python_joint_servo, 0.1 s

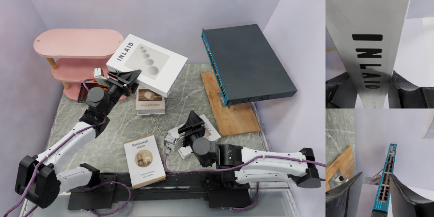R joints 80 45 35 -9 56 -74, 193 -120 283, 91 38 -19, 17 6 98, 41. L joints -26 65 44 30 4 -89, 335 88 377, 85 -50 16, -14 6 99, 39. Camera -179 8 966, 52 -2 -85, -2 -100 2
right.servo_j([1.392, 0.791, 0.616, -0.163, 0.973, -1.284])
right.gripper.move(0.041)
left.servo_j([-0.457, 1.142, 0.765, 0.525, 0.075, -1.562])
left.gripper.move(0.039)

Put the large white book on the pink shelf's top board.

right.servo_j([1.255, 0.746, 0.648, -0.404, 0.753, -1.257])
right.gripper.move(0.030)
left.servo_j([-0.339, 1.133, 0.861, 0.436, 0.174, -1.543])
left.gripper.move(0.028)
